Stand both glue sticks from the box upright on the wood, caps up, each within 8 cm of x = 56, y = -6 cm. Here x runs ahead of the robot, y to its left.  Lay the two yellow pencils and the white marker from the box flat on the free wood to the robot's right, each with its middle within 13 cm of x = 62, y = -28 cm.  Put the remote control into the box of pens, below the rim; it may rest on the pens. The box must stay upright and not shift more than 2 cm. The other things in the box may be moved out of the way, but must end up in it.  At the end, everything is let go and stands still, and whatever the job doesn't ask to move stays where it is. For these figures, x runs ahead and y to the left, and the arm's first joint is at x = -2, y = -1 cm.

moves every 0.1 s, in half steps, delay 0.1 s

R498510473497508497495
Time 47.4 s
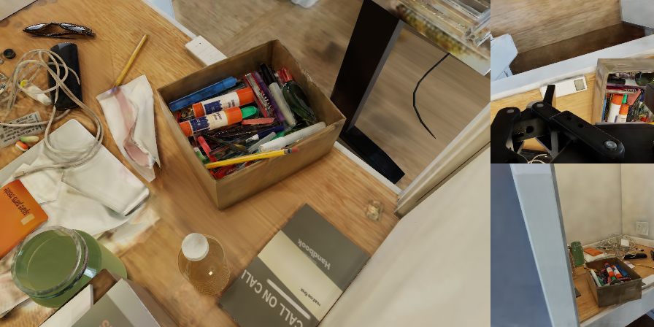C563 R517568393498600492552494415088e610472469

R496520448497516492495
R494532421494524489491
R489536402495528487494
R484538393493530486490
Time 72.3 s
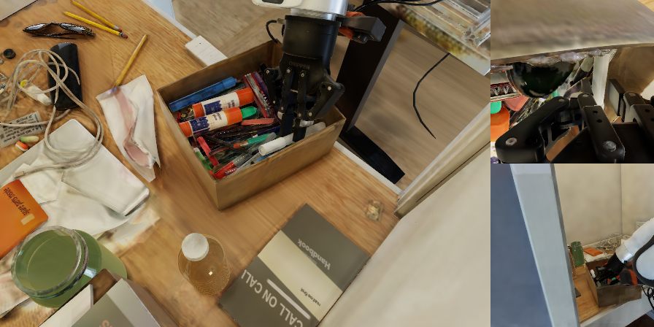C563 R517622324488574434567457440023e543499433

R498508495
R499504497
hold
hold
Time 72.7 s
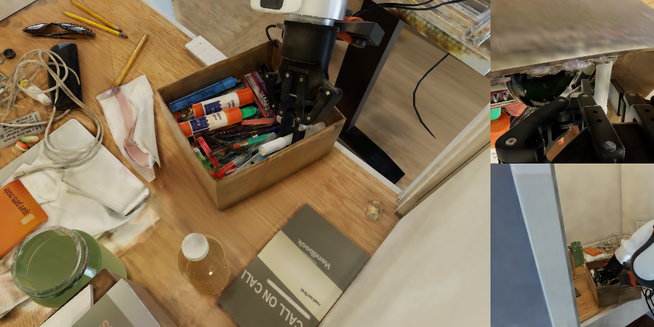C563 R517624323488574433567456440023e542500432

hold
hold
R501498503500500500477
R501498503500500500477
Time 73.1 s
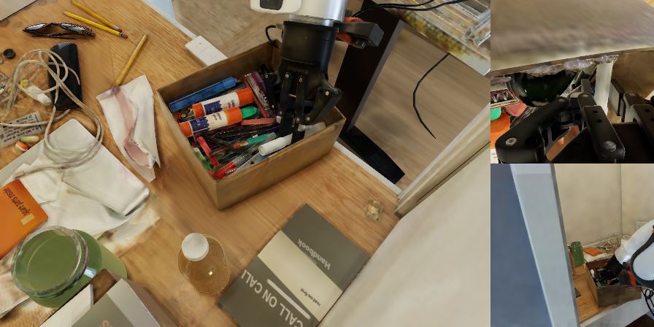C563 R517624323488574433567456440022e542500432

R501498503500500500480
R498500504502500501487
R498500504500500500487
R498500504500500500487
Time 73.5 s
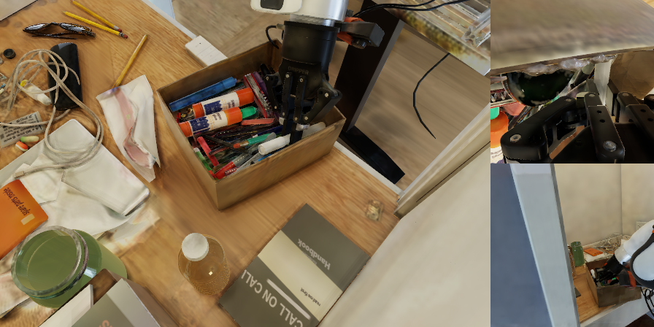C563 R517623323488573433567456440014e542500432

R498500504
R498500504
hold
R498500504
R498496506
R496490505
R493482506
R489472506
R485454509
R488440508
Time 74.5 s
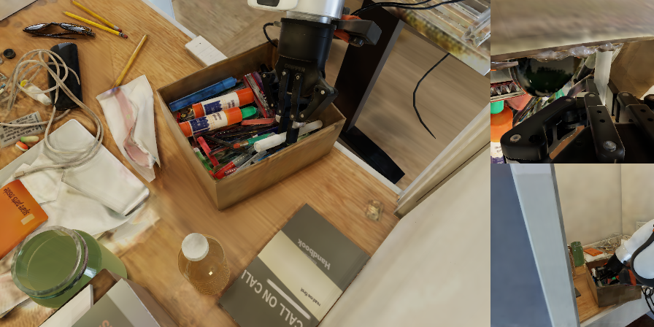C563 R515622324487573433566456439014e542500434

R486414512
R485394515505496498490
R479394530509504495490
R472406545514512493490
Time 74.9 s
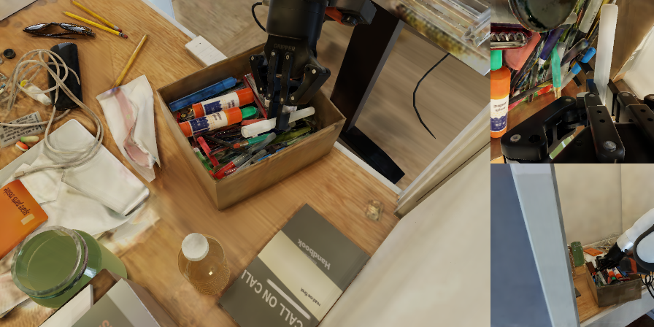C563 R510611324487571431567455441014e543496441

R467444562519524491490
R468476571523532488490
R466496579524540484490
R463504582525546482490
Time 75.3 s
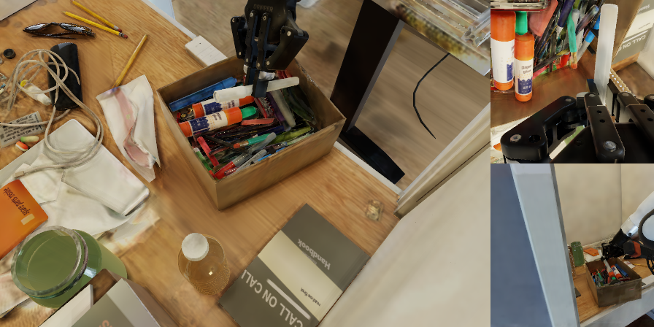C563 R502602331483576437558456431014e550488448

R458504584527550483490
R454502583526552485490
R456496579526552485490
R454490574524552484490
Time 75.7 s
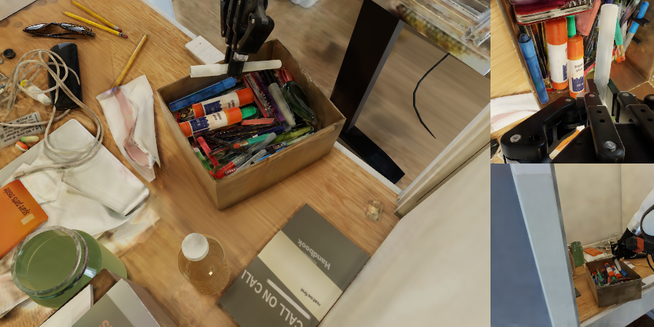C563 R493606344476584451536460415013e558483445

R452488571524552484490
R449490570522552483490
R450496568522550483490
R447502569520548484490
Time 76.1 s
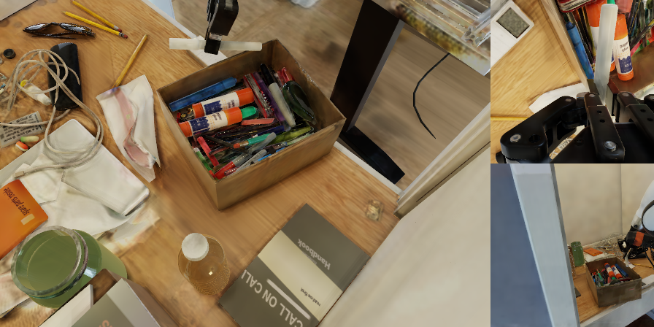C563 R484606356472590467510469406013e565480441

R447508569520544484490
R446514566519542486490
R447518564519538486490
R445524559516534487490
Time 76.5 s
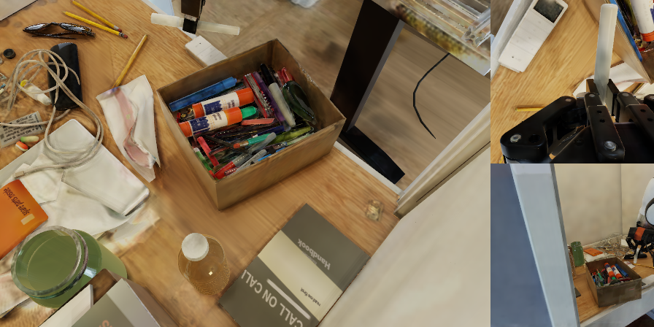C563 R475607368473594481487477404013e565480441

R443532556516532487490
R442538556515530489490
R442542556515528489490
R440544555513526490490
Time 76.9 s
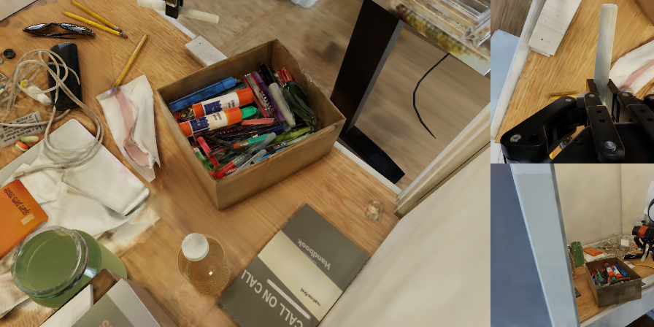C563 R467610380475597491471484406013e562482441

R440544555513524490490
R440544555513522490490
R440544555512520492490
R438544554512520492490
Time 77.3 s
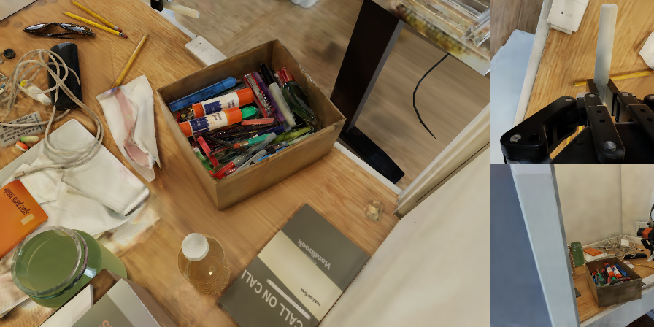C563 R458615390478598498460489409013e556486440

R439546557512520492490
R437548556512520492490
R441556553510520491490
R441562551510518491490
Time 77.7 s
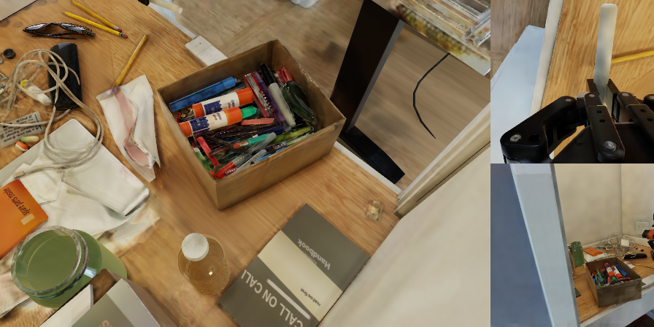C563 R450620400481598504452494413013e550490439

R451568540508516492490
R460570529507512494490
R470562515505510493490
R476554505504506495490
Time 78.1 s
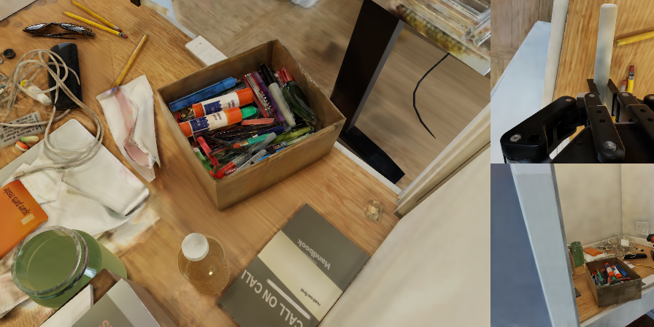C563 R443629408484598508447498415013e543496439

R481546498503504497490
R486540496
R489530495
R490526493
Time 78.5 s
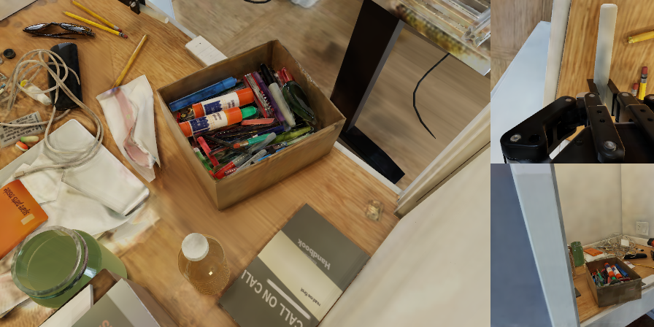C563 R442635410485598509446500416013e539500438

R487524495
R487526495
R487526495
R488528493
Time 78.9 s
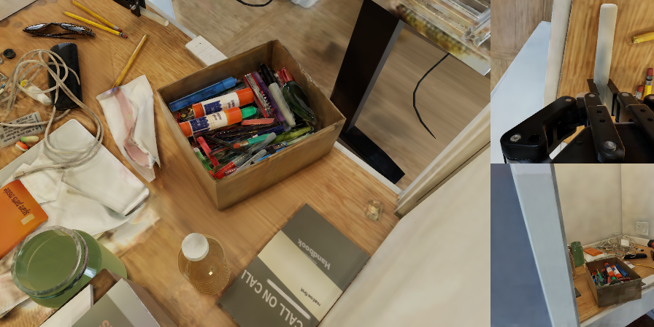C563 R441637411486599510445500416013e538502438

R488524493
R490522493
R491518492499502502514
R491514492499502502513
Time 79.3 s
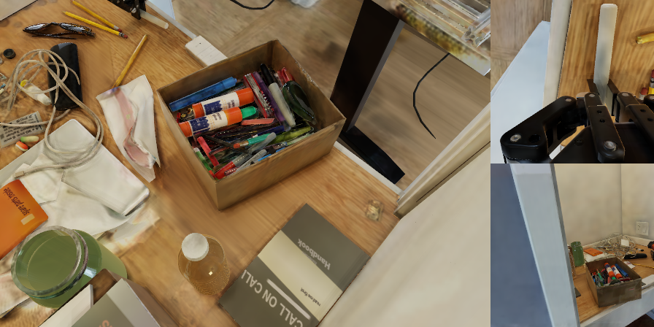C563 R441639411486598510445500416013e537503437

R493512491500502500513
R493510491500502500505
R493510491
R495512491
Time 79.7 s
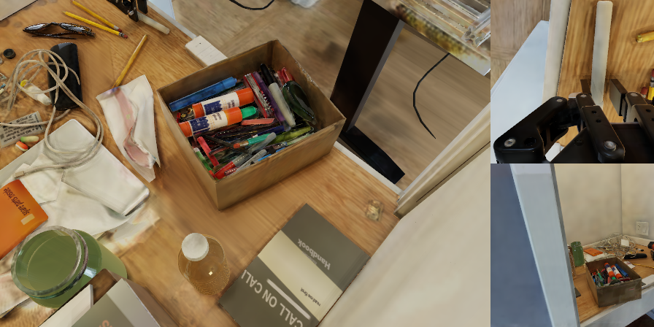C563 R440639411485598509445500416026e537504437

R495512491
R497508492
R499504493
R500500496
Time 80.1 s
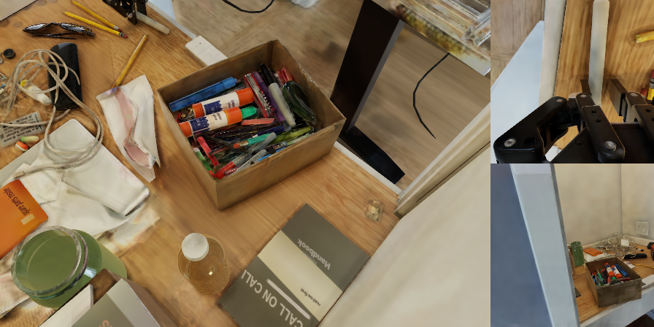C563 R439641410485598509445500417026e536505437

hold
R504496502
R504498502
R504498502
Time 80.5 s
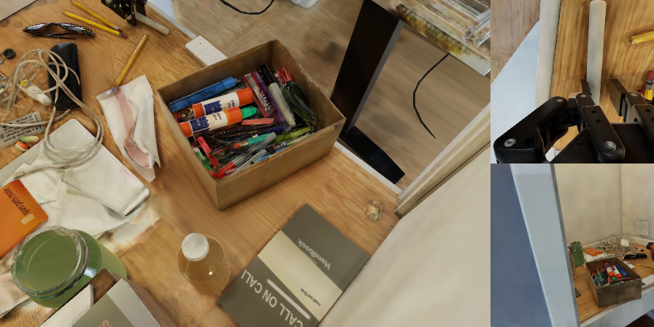C563 R439641410485598509445499417026e536505437

R504498502
R505498504
R505498504
R505498504
R504498502
R504498502
R502498501
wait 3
R503464499
R503434499
R520412484502492501500
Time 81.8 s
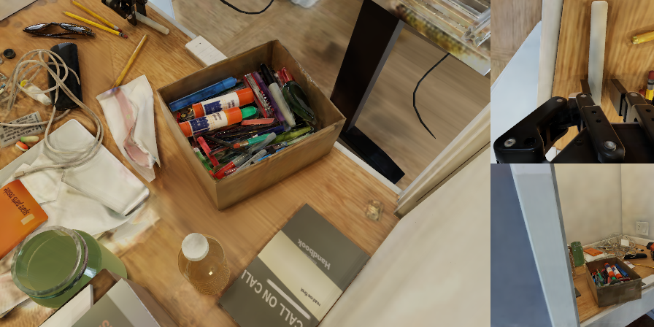C563 R439640410486598510444500417026e537504437

R536404472501486503500
R559418458503478503500
R577436452504472502500
R585450447506470502500
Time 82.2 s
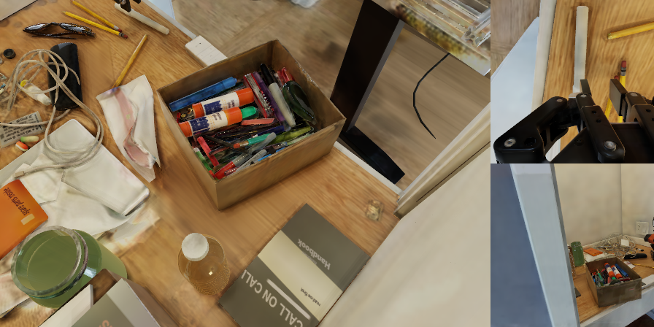C563 R441627405483598509449499414026e542498438

R587456448506468502500
R585456447506468502500
R583456448505468504500
R581454447505468504500
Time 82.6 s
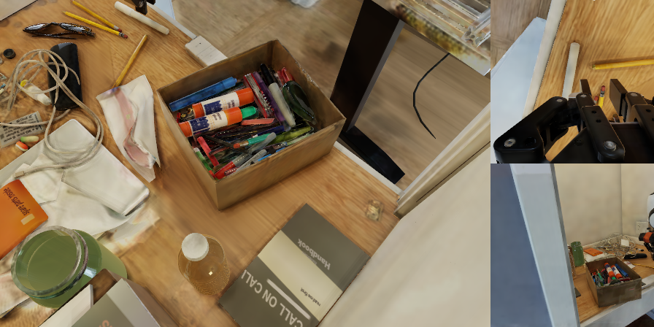C563 R452621395480598510462502408026e550491437

R581456447505466504500
R581456447503466503505
R581458447503466503505
R581460447503466503500
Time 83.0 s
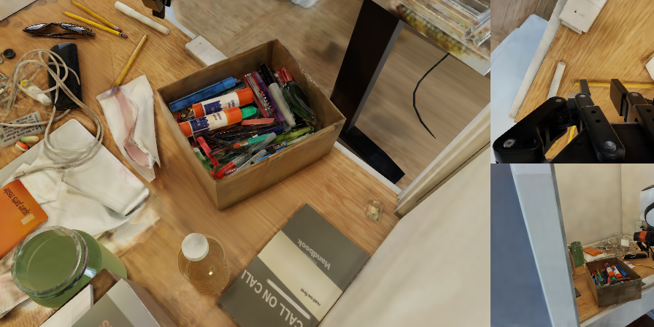C563 R462615386477597509476504403030e557486436

R581462447505466504500
R582466446505466504500
R583470444505466504500
R583474444505466504500
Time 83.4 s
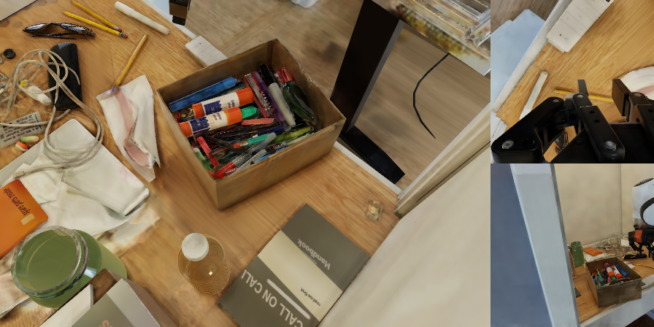C563 R472609376473596508491506401031e564482436

R583478444505466504500
R583484444505466504500
R583488444505464504500
R581494443506464502500
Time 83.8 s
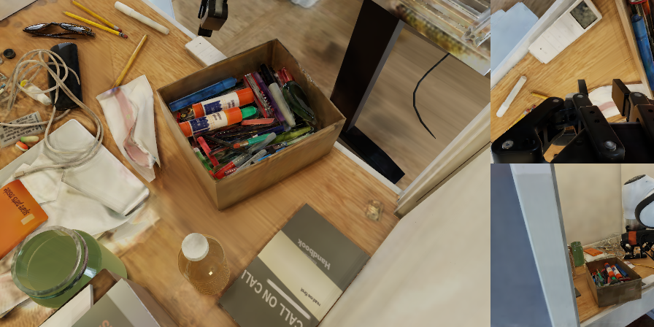C563 R483606366470595506507508401031e569480436

R580500440506464502500
R558500461504474502500
R552504464501476503500
R548504468501478503500
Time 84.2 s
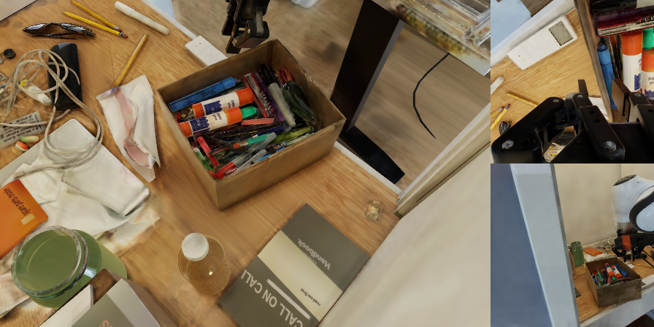C563 R494606358468595504521511403031e572479434

R547504466501478503500
R540502473500482500500
R535502474500484500500
R531502478500484500500
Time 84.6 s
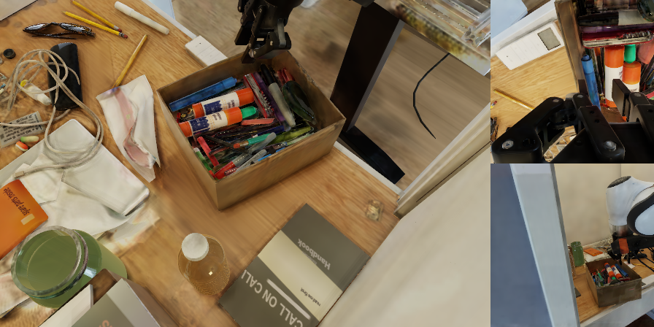C563 R499607353466594503529513405031e573479433

R530504480499486502500
R528504481500486500500
R527506483498488499500
R525506482498488499500
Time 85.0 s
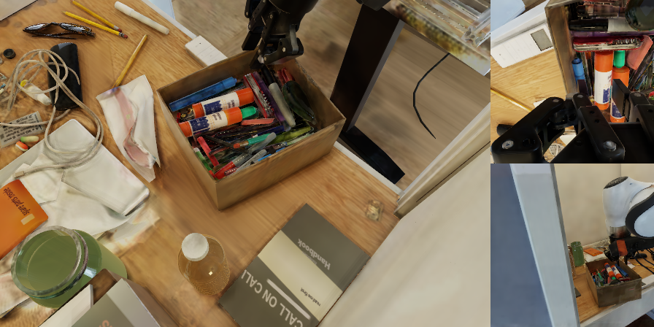C563 R502607351465594502533514407031e574479433

R525506482498488499500
R525506482498488499500
R521506485498490499500
R517506490498492499500
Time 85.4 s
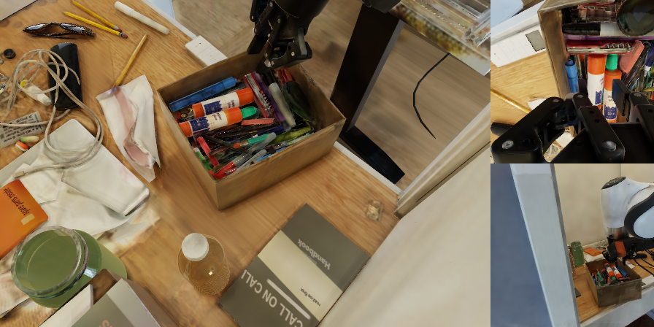C563 R504607349465594501536515408031e574479432

R512506492498494499500
R511506494498494499500
R511506494496494498500
R511506494
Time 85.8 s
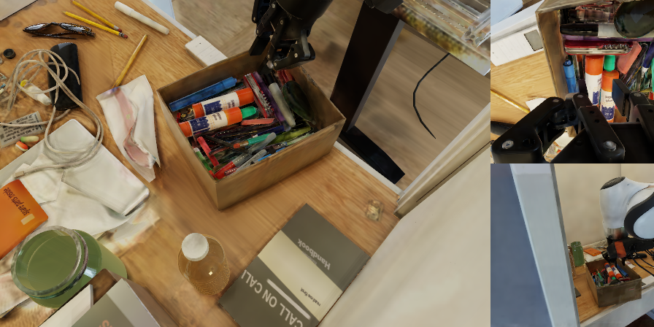C563 R504607348464593501537515408031e575479432

R509506495
R506504496
hold
hold
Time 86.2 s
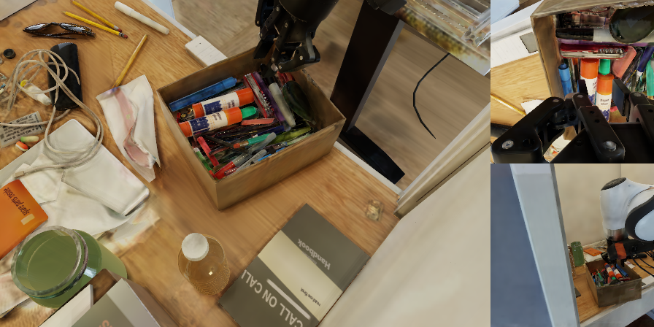C563 R506608348465594499539514409031e575479432

hold
hold
hold
hold
